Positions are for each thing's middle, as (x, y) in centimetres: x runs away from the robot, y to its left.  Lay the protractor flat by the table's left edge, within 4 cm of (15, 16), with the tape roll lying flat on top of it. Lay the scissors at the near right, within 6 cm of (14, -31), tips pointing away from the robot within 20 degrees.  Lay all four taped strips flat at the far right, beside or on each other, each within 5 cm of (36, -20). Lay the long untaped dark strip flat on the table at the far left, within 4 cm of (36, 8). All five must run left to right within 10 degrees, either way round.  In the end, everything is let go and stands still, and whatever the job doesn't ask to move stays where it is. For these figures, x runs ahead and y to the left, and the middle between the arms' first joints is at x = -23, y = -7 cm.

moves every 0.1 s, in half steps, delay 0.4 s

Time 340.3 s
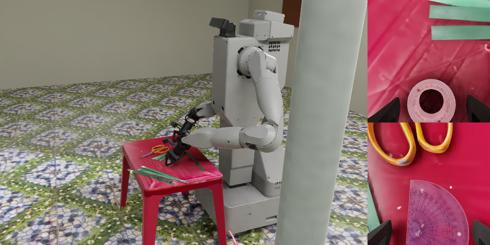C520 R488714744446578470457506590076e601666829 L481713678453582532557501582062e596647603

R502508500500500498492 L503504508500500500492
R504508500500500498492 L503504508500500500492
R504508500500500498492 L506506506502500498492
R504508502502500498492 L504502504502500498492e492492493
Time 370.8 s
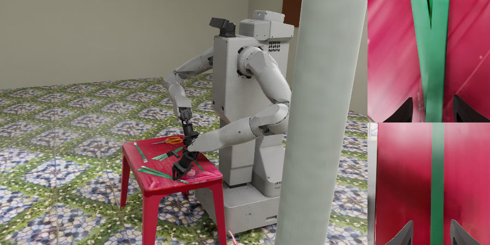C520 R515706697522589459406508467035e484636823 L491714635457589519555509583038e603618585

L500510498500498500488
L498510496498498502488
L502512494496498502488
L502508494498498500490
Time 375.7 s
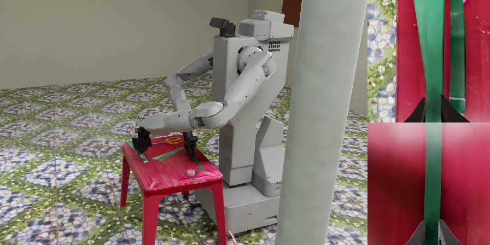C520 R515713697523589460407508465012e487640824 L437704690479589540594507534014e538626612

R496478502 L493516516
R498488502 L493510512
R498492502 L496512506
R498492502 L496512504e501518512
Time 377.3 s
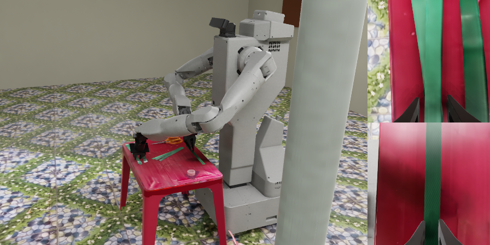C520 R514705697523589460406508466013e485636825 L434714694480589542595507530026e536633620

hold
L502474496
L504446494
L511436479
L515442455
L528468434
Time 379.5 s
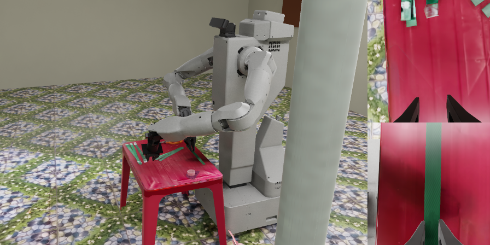C520 R514705697523589460406509466013e484635824 L457698654482589542595506529026e564620593

R443496452 L540496434
R443496452 L540496434
R443496450 L542496435502500498500
R443496450 L542496435
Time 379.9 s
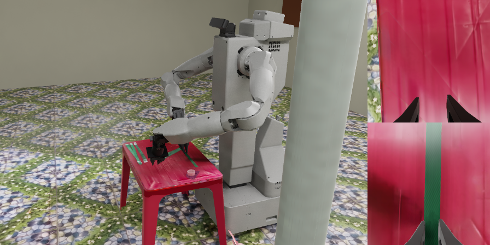C520 R503705689522589460406508466013e480634817 L465698643483589542595504529026e573617588

R443496452 L542496435500498496500e549492489
R443494452 L542496437e549494491
R443494450 L544502437
R441496450e491498451 L548504435
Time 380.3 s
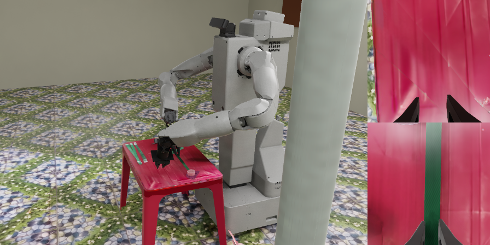C520 R492704681523589460406508466013e476632808 L472697631484589543596504528026e581614585

R441496450e493500449 L544500433
R443498452 L538496438
R449502455 L536496446500498498500
R447498452 L522498467
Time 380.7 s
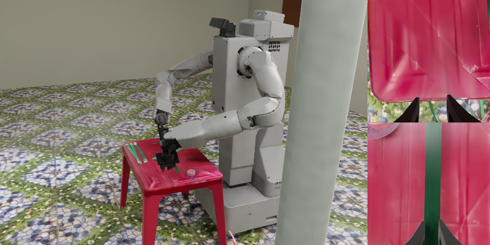C520 R480704672523589460406509466013e472630799 L479695620485589543596502529026e589612583

R441494450 L511500487
R443498450 L504502498
R447504454e504502446
R468506470e506508464
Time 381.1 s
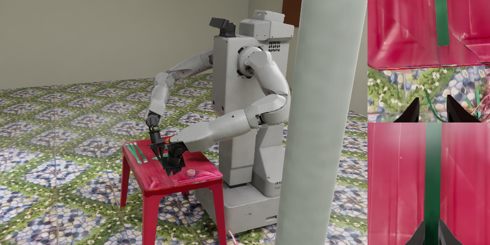C520 R469704663523589460406509466013e471629789 L486695609485589543596502529026e595608581

R485520481
R495534490
R491538491
R495526492
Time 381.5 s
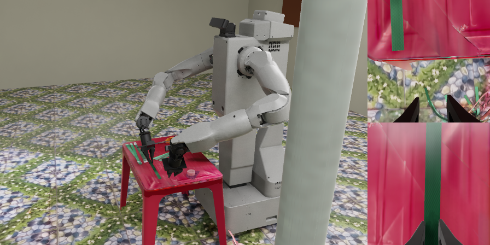C520 R457702654522589459406507466013e470627779 L487695607485589542595502530026e596608581

R498520494
R500518496e512518493
R502520498e512522495
R506524500
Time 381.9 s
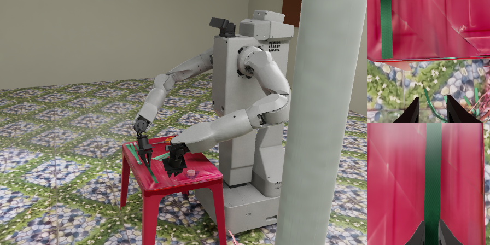C520 R455707652522589459406508466013e471629775 L487695608485589543595501530026e597608581

R506522502
R504518500
R502512500500500500514
R502506500500500500514
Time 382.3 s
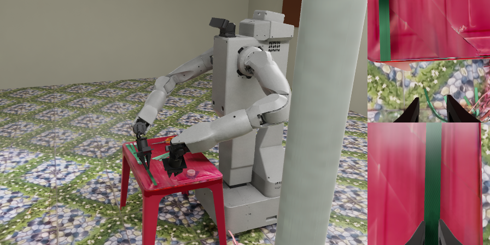C520 R454710651522588459406508466013e473632773 L487695608486589543595501530026e597608581

R502504498500500500510
hold
hold
hold
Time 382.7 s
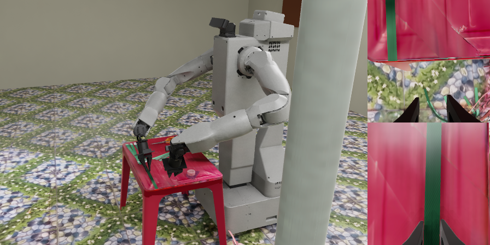C520 R454713652522588459406508466020e474633773 L487695608485589543595501530026e597608581

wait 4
R502472502
R504446502
R515434509498498502500
R515434519
R530454534500502504500
R542470539
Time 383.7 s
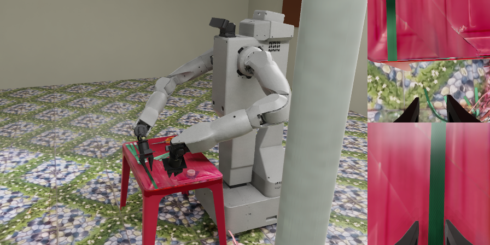C520 R457711651523589460407509465025e474633774 L487695608485589543595501530026e597608581

R556480540500500502500
R556482540500500504500
R554480540
R550480537498502502500
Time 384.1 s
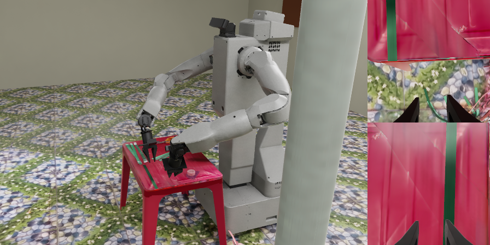C520 R460699653521588458407505465025e471629779 L487695608485589543595501530026e597608581

R530488526
R526492526500500502500e494486526
R525492524e491480521
R525482524
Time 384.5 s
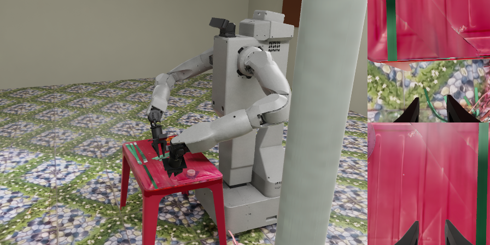C520 R473695660519589458407503465025e472631790 L487695608485589543595501530026e597608581

R513480513
R511490515500502502500
R511494515e493484514
R511494513e489480511
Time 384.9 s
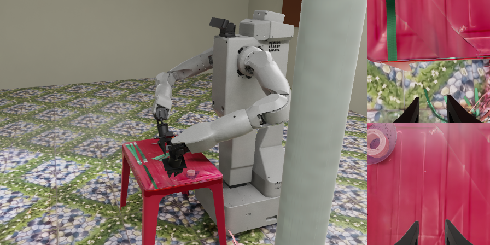C520 R480694664518589457407502464025e472630795 L487695608485589543595501530026e597608581

R507492512
R501486508498502504500
R507490510
R507498510e493484508
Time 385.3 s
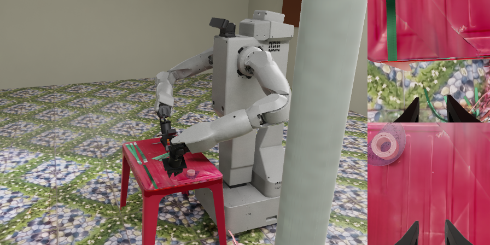C520 R484692666518589457406502465025e472629797 L487695608485589543595501530026e597608581

R503500508e492484503
R496498506
R492490499
R494494502
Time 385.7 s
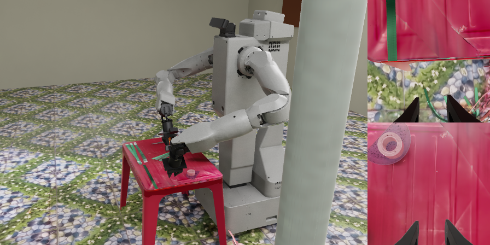C520 R485690667516588456406500465025e471628798 L487695608485589543595501530026e597608581

R496498502
R496498502
hold
hold
